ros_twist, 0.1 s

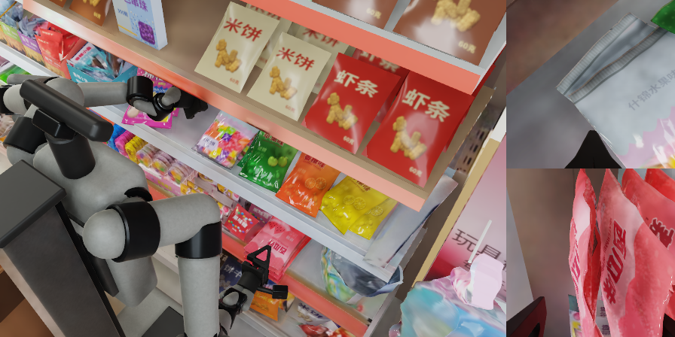R 338 -172 84, 99 14 -4, -4 -2 -100, 55. L 489 127 417, 84 -27 -47, -48 -76 -43, 0. Camera -287 -585 1365, 51 38 -77, 60 -80 0

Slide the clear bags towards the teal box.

right_twist: {linear: {x: 0.000, y: 0.000, z: 0.000}, angular: {x: 0.00, y: 0.00, z: 0.00}}
right_gripper: {position: 0.056}
left_twist: {linear: {x: 0.002, y: -0.202, z: -0.092}, angular: {x: -0.71, y: 0.59, z: 0.49}}
left_gripper: {position: 0.000}
